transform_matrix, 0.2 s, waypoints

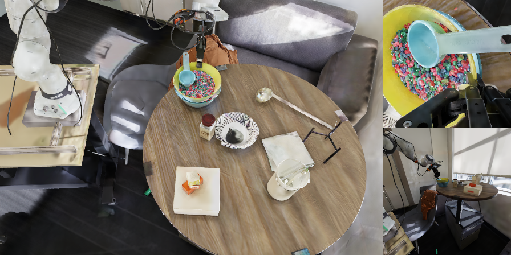R 636 -62 88, -9 -46 -88, 10 88 -47, 4. Camera 584 -793 840, 2 51 -86, 100 -3 0
matrix: -0.991 0.101 -0.088 0.636 0.131 0.878 -0.460 -0.062 0.031 -0.467 -0.884 0.088; gripper: 0.004

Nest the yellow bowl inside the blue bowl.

matrix: -0.992 0.107 -0.069 0.635 0.127 0.877 -0.463 -0.063 0.011 -0.468 -0.884 0.084; gripper: 0.000
